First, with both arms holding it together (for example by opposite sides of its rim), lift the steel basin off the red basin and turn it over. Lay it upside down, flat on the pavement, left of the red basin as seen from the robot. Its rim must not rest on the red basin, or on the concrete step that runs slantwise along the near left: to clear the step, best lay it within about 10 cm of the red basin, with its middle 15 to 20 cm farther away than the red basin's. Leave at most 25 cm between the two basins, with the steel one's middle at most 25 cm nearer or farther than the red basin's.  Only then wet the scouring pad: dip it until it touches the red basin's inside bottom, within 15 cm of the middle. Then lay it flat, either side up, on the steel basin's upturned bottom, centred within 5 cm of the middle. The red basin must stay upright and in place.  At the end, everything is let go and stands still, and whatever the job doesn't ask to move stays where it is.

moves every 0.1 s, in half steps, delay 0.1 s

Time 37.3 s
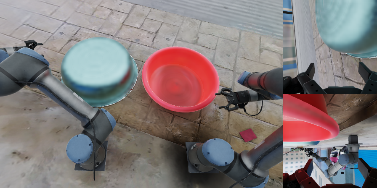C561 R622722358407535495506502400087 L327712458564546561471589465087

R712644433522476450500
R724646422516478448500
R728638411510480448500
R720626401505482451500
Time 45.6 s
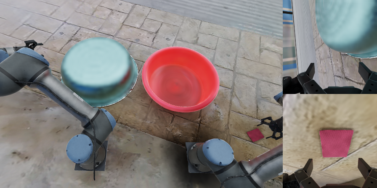C561 R714772324450585483533501406088 L327712458564546561471589465087

R507500498
R507502498
R505502497
R504502498
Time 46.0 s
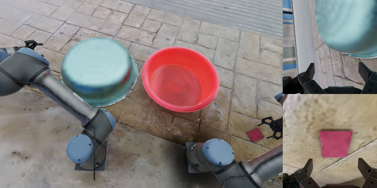C561 R715772325450585483533501406088 L327712458564546561471589465087

R505500497
R505502497
R503502497
R500502497
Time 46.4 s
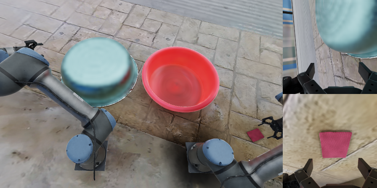C561 R716772325450585483533501406088 L327712458564546561471589465087

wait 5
R494512498
R488522495
R487528494
R487526497
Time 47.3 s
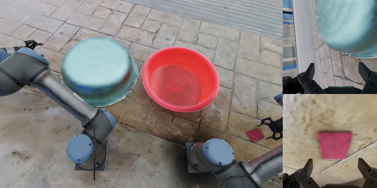C561 R715774324450585483533500406088 L327712458564546561471589465087

R488524498
R488522498
R490520499
R490518499
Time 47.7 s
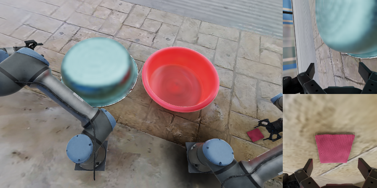C561 R713779323450585483533500406088 L327712458564546561471589465087

R492516501
R492514501
R496508502
R497508503
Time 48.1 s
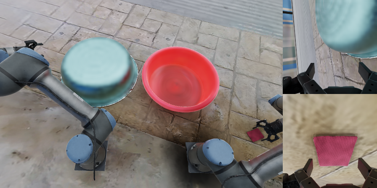C561 R711782322450585482533500406088 L327712458564546561471589465087

R500510503
R500512503
R502510504
R502508504
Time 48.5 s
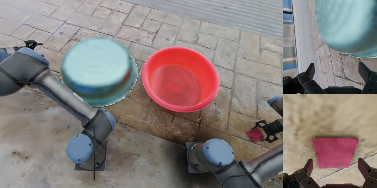C561 R711783322450585482533500406088 L327712458564546561471589465087

R502506504
R502502504500500500460
R502500504500500500460
R500500503500500500460
